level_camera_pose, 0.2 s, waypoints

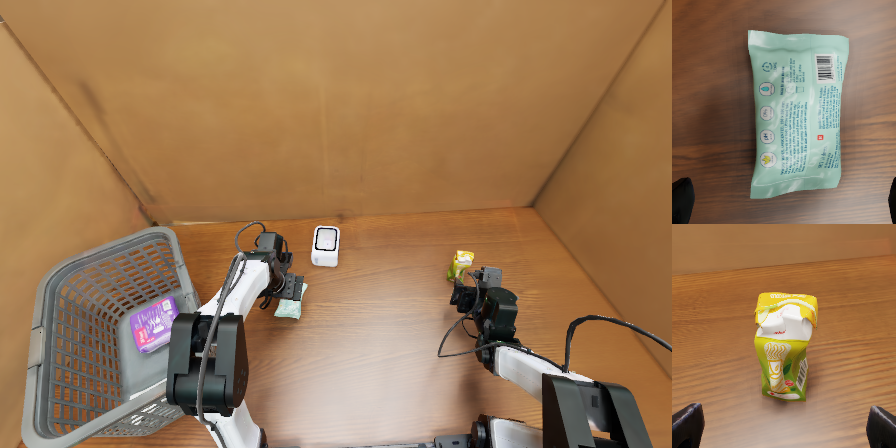R 362 717 421, 15 39 91, 99 -1 -16, 80. L -171 753 420, 3 96 27, 100 0 -9, 91. Camera 851, -2 74 67, 100 2 0
R591679355515539591599499484080 L457688355503596527600500491091

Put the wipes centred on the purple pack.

L459689355503596526599500489092
